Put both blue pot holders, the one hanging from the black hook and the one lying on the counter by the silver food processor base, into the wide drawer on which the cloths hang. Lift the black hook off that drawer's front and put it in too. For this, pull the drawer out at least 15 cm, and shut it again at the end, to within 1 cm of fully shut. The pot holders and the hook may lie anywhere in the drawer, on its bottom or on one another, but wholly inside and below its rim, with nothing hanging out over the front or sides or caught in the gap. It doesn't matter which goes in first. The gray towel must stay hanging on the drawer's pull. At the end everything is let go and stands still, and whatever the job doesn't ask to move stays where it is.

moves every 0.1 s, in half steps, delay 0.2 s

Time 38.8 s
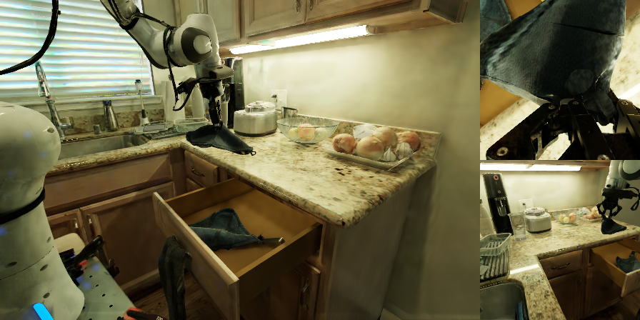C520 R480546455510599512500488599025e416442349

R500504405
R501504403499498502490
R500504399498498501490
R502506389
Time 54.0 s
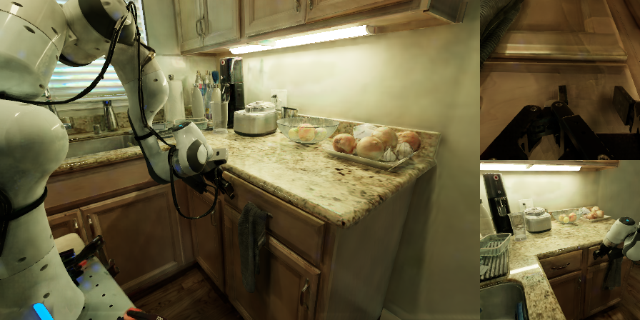C520 R486614460539587530439500579051e416474394

R464468466
R442450452500500500500
R428434442499500504500
R420406435496500507520
R417384431493500513520
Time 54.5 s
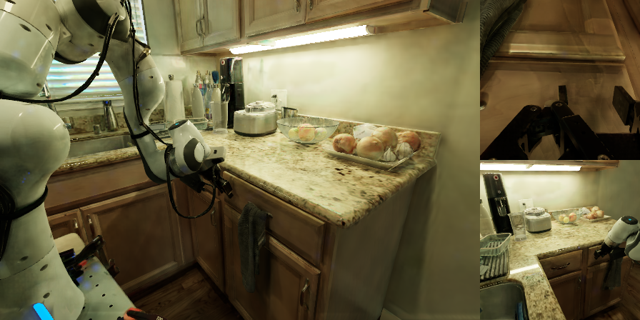C520 R484611458540587530438501579051e413471392

R418368427490502516534
R416360426489502520525
R424398435491500518516
R432444445493500517508
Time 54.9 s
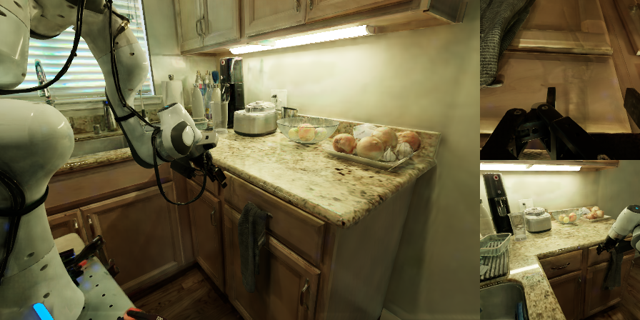C520 R478596454539588528438503579075e408459382

R446486455496500514500
R461504461496500509500
R469510469497500505500
R472508474497498505500
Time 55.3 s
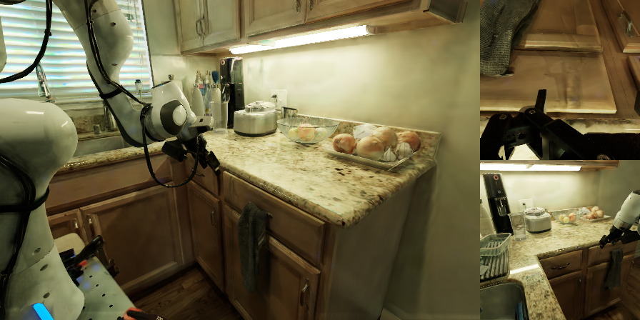C520 R473585449535590526439501579087e406449368

R476504481
R484498490
R493494494
R498494499
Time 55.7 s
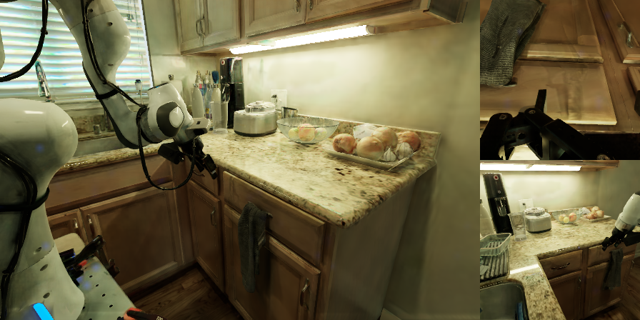C520 R470586447533591525438501578087e405449368

hold
hold
hold
R502504501
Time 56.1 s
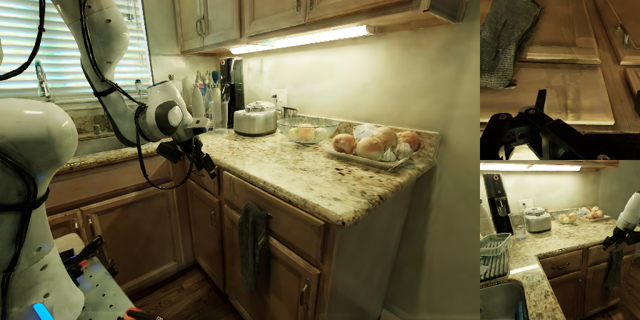C520 R469585446532591525438500578087e406448366

R501504502
R501504502
R501504502
R501504502
R501504502
R501504502
R501502502
hold
R503500503
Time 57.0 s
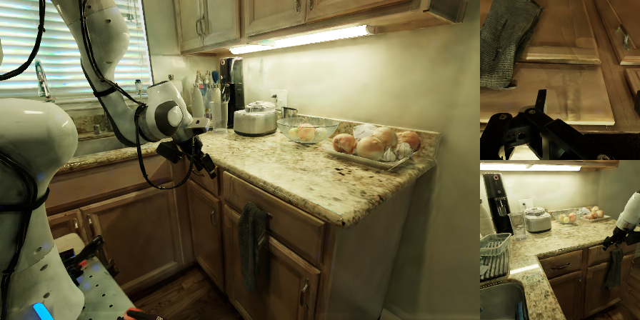C520 R469586446532591525438500578087e406448366

R503500503
R503498505
R503498505
R503498505
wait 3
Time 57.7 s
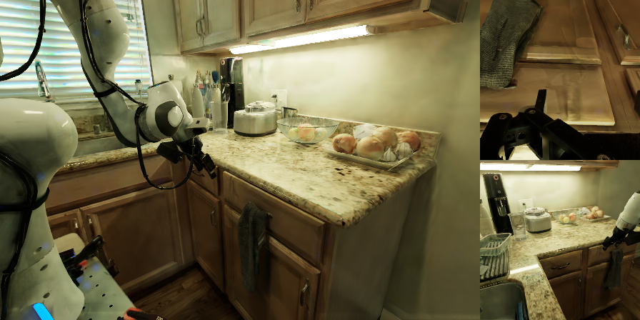C520 R469586446532591525438501578087e406448366

hold
hold
hold
hold
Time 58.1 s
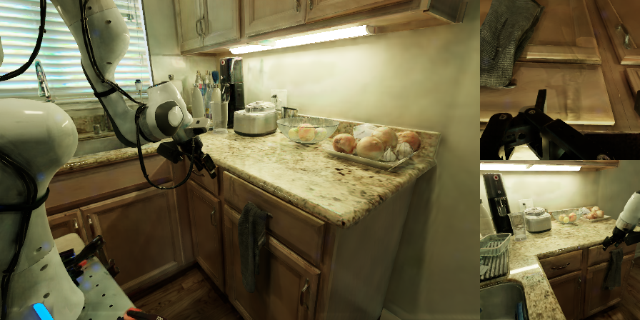C520 R469586446532591525438501578087e406448366

hold
hold
hold
hold
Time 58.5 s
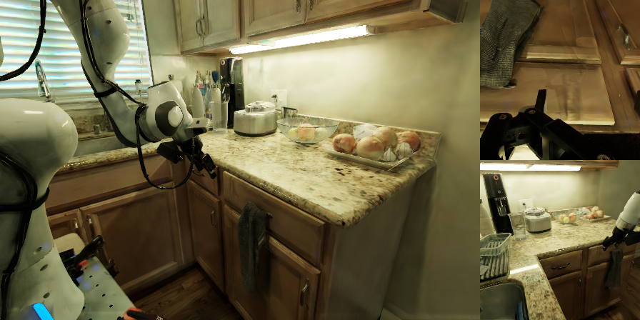C520 R469586446532591525438501578087e406448366

done
